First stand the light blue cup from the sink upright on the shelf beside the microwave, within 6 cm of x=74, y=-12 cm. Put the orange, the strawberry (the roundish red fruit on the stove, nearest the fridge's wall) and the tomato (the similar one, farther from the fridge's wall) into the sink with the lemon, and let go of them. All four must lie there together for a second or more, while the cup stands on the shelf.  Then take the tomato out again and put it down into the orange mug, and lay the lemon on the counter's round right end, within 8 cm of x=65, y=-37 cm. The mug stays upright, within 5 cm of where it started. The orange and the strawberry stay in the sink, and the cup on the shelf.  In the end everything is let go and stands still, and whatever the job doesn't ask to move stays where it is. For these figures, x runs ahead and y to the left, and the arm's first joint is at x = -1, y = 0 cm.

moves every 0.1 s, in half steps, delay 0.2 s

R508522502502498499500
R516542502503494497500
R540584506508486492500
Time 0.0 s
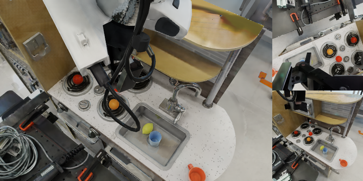C557 R486590321466594506450476583088e411495257

R560620509514480487500
R578648510521472483487
R586660512525466482487
R588666511528462478490
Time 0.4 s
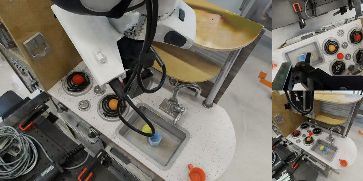C557 R494603323471596508441476577084e415497261

R586668510531458475500
R577664508532456473500
R567658505530456471500
R553650502530458473500
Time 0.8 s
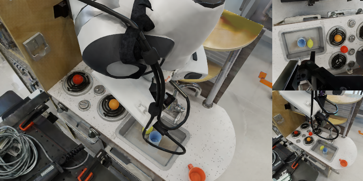C557 R507627325480596518424473559074e426502270

R545642501528460472500
R537634499527462474500
R536630497525464476500
R533626498525464476500
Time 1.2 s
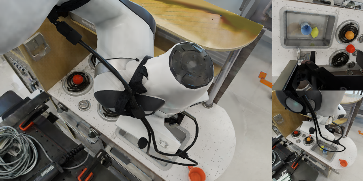C557 R514649325488595529411477539074e438510277

R535626499525464476500
R539630502525466476500
R540638504525466476500
R542652507525468476500
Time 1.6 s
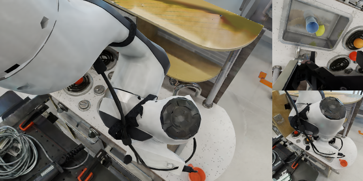C557 R516668324492592538403484519074e451520278

R543666511525468476500
R541660517521472476500
R538650520518478480500
R533616525512486485500
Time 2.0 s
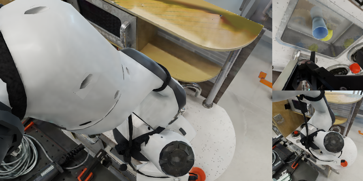C557 R519689324494588548400492501074e464535275

R528586528509490488500
R523548524506496491500
R520522518504498493500
R516506510502500494500
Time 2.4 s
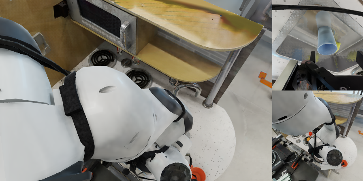C557 R521704326494585552400497493074e472549273

R513500505502502494500
R508500502
R504500501
hold
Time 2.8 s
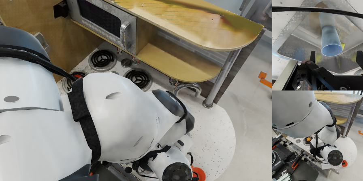C557 R523705328495585553400498493074e473552273

hold
hold
hold
hold
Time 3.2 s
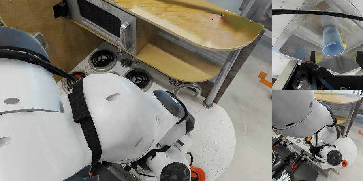C557 R524705328496585553400500493074e473552273

hold
hold
R498516516
R496532530
R496550540
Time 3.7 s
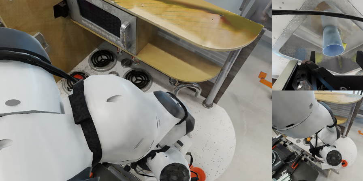C557 R523705328496585553400500494074e474553274

R497562545
R500562539
R504554532
R507542522
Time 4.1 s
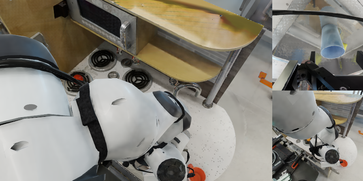C557 R521711333496584553400499493074e474558275

R506530516
R506518510
R506510508
R505506505
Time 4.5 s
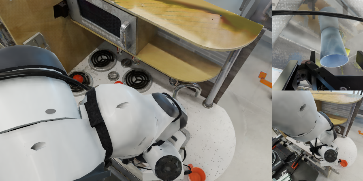C557 R521716335496584553400499494074e475563277

R505504505
R503504503498498499460
R503504503498498499460
R501504502498498499460
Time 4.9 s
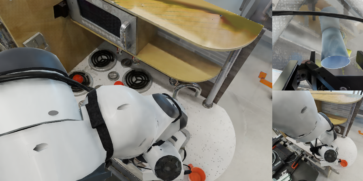C557 R522717336496584554400499494071e475564277

R500502500498500499460
R501502498498500499460
R499502496498500499460
R499478496498500499460
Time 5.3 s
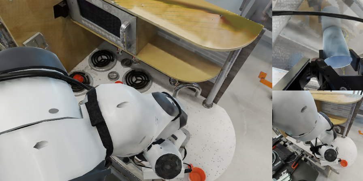C557 R522717337496584553400500493048e475564278

R499454496498500501460
R499404502
R498356508e467372491
R490312514501508502490e452338485
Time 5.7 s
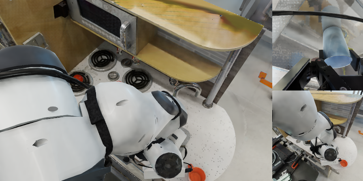C557 R523715337497585553400501493048e474560278

R481286516503514505490
R473278518505524505490
R467278516505532505490
R466284518505538505490
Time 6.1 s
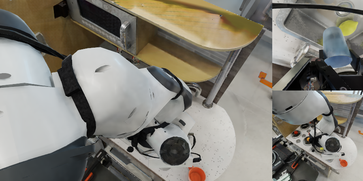C557 R528690343502583555400503499048e468545278

R466290520507542504490
R471296525507544504490
R475300531507544504490
R483308541505542503490
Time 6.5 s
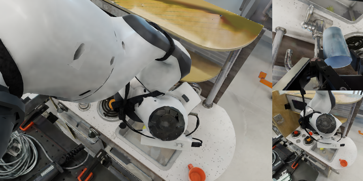C557 R529661349514581558402502520048e457526277

R489312549505542503490
R497358559505534503490
R506402566503526503490
R512474557501518502490
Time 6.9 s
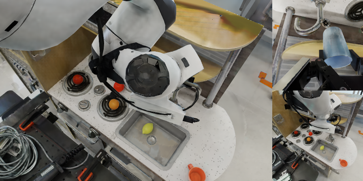C557 R530634360526578557408501540048e446515278

R524530550499512502490
R530554537498508501490
R534562529499506502490
R531548523
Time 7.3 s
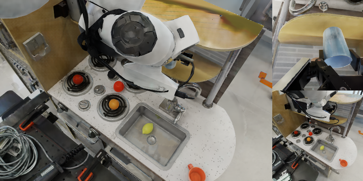C557 R530631369529578556411500545048e443515281

R528532520
R521512514
R514500510
R509496504
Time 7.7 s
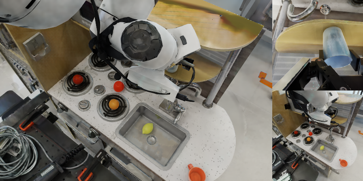C557 R533638372529578555412499547048e448520284

R506496502
R504496501
hold
hold
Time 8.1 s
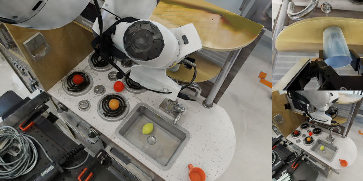C557 R534638372530578556412499548048e449521285

hold
hold
R501502496
hold
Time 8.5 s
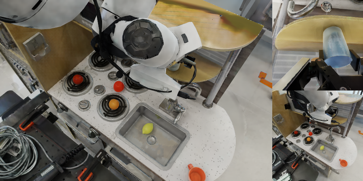C557 R534638372530578556412500547048e449521285

hold
hold
hold
hold
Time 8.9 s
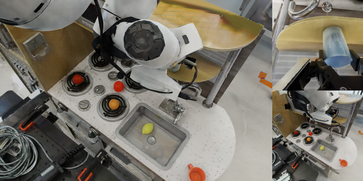C557 R534638372530578556412500547048e449521284

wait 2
R500500500498500499519
R500498500498500499519
R500498500500500500518
R499500498499502502512
R485494478497502503500
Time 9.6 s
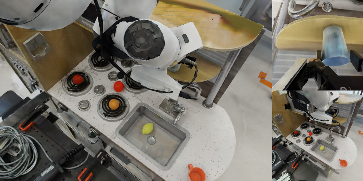C557 R535638372530578556411501546064e449521284

R473488460495504505500
R441510441490504508500
R409528431485506511500
R383566441478508515500
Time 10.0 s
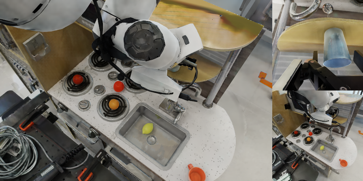C557 R534639370529579554412500547066e448520285

R370598454474510520500
R363618472470512521500
R364630483465512522500
R364630491463512521500
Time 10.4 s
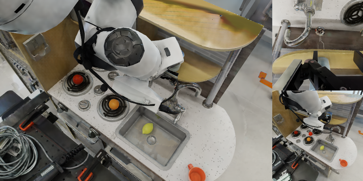C557 R517651363524587544413498550066e443519289

R361628495461512521500
R355622499465512522500
R355618499468512521500
R385612499473512518500
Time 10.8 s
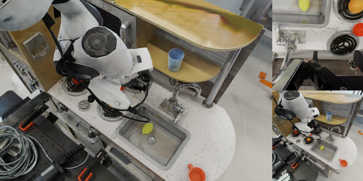C557 R497671363516595526416500554066e433525304

R414610496478510515500
R456590495484508512500e483560547
R485574500491506510500
R504546501496504509500
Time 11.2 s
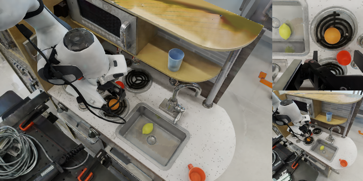C557 R479686364512598513418502557066e423532316

R507524504498504508500
R503510505500504508500
R498504506500504508500
R495504503500502508500
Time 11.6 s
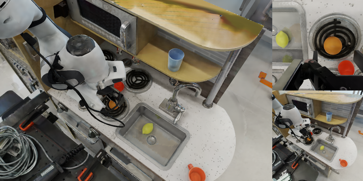C557 R480691363511599511419503558066e423537319

R495504503500502508500
R496504501500502506500
hold
hold
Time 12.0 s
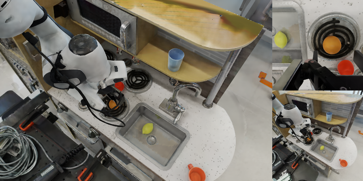C557 R480692364509599511419501559066e423537319

hold
hold
hold
hold
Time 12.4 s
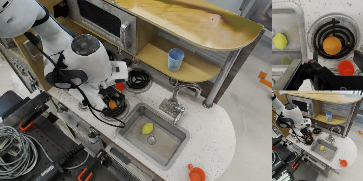C557 R480692364508599511419500559066e424538319

R500520506
R506540510
R510558511
R512570509
R514566508
R515556506
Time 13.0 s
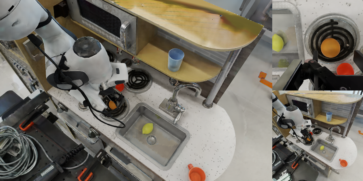C557 R479697365506599511419498559066e426541321

R515540506502498494500
R512528503502498492500
R512516503502498492500
R510508501502498492500
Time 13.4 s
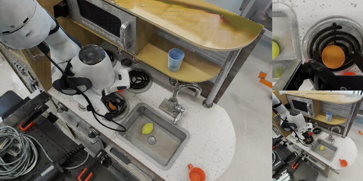C557 R480705365505599510420498560066e428547322

R510502501502498494500
R511500499502498494500
R511500499502498494460
R509500498502498494460
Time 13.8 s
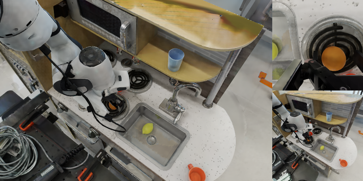C557 R480706366506599511420498560066e429549323

R507500498502496494460
R503500497501498496460
R501500498501498498460
R498500499500500500460
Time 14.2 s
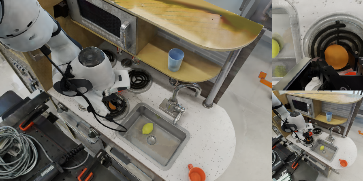C557 R481706365508599511419500559041e429549322

R504480493500500500460
R512458487500500500460
R546450452498500501490
R577444419495500505490
